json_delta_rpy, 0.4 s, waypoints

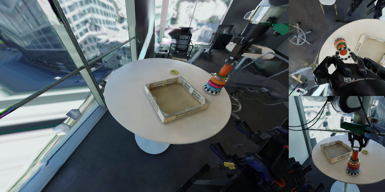R 542 -201 223, 0 0 -100, -5 100 0, 59. Camera 348 471 446, 61 -34 -72, -48 -88 1

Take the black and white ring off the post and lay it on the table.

{"arm": {"position": {"x": 148.3, "y": -0.6, "z": -18.2}, "rotation": {"roll": -0.1, "pitch": -0.1, "yaw": 0.1}, "grip": 0.22}}
